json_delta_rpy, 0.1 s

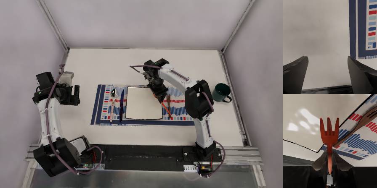R 280 -89 83, -6 -4 -100, 51 -86 0, 6. L 236 381 154, 54 -7 -84, -12 -99 1, 70. Camera -168 5 942, 49 1 -87, 2 -100 0

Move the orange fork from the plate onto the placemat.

{"right": {"position": {"x": 3.1, "y": -9.7, "z": 0.4}, "rotation": {"roll": 0.0, "pitch": -0.3, "yaw": -3.0}, "grip": 0.00}}
